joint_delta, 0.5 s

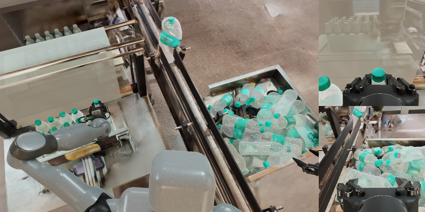R joints 24 -39 -38 91 56 -32 -80, 287 -575 306, 71 39 -59, 47 -88 -3, 89. L joints 113 36 -54 -110 -125 -20 -51, 612 408 124, 82 35 -45, 39 -92 0, 29. Camera -127 5 1296, 53 3 -85, 6 -100 0

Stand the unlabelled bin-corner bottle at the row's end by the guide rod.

L540517493500505464492471
